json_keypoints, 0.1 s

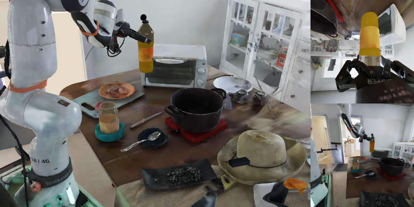R 665 240 345, 82 -30 -48, 33 94 -2, 78. Camera -273 -697 763, 63 59 -50, 68 -73 0
{"arm": {"points": [566.3, 275.9, 402.5, 648.9, 194.1, 345.3, 681.3, 286.1, 343.7]}}

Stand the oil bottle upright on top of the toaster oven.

{"arm": {"points": [654.0, 290.0, 451.7, 753.3, 244.2, 394.4, 762.6, 300.9, 394.1]}}
